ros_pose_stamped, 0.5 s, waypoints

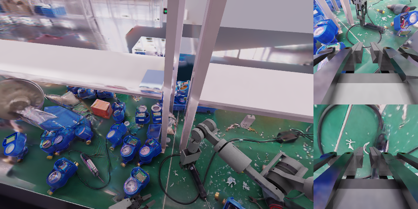R 471 -182 64, 0 0 -100, 32 -95 0, 14. L 278 24 175, 47 -60 -64, -79 -62 1, 17. Base. Camera 106 -2 954, 71 -1 -71, 0 -100 1
right_pose: {position: {x: 0.4707, y: -0.1817, z: 0.0645}, orientation: {x: 0.987, y: 0.160, z: 0.002, w: 0.001}}
right_gripper: {position: 0.0140}
left_pose: {position: {x: 0.2777, y: 0.0241, z: 0.1754}, orientation: {x: 0.816, y: -0.395, z: 0.378, w: 0.187}}
left_gripper: {position: 0.0173}
base: {forward: 0.0000, left: 0.0000, turn_left: 0.000}

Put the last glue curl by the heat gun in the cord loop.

right_pose: {position: {x: 0.4655, y: -0.1733, z: 0.0289}, orientation: {x: 0.988, y: 0.157, z: 0.003, w: 0.000}}
right_gripper: {position: 0.0119}
left_pose: {position: {x: 0.2766, y: 0.0236, z: 0.1754}, orientation: {x: 0.817, y: -0.394, z: 0.377, w: 0.188}}
left_gripper: {position: 0.0188}
